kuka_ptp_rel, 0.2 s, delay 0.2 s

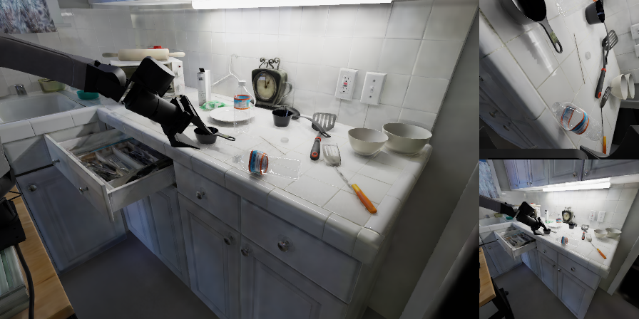R joints -34 102 83 -20 -24 -86, 443 -264 115, 80 -6 -59, 51 -42 75, 51. Camera 71 -776 388, 62 63 -47, 71 -70 0

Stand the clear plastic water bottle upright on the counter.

PTP_REL {A1 0.04, A2 -0.30, A3 -0.21, A4 0.03, A5 0.09, A6 0.22}
GRIP(50.0)
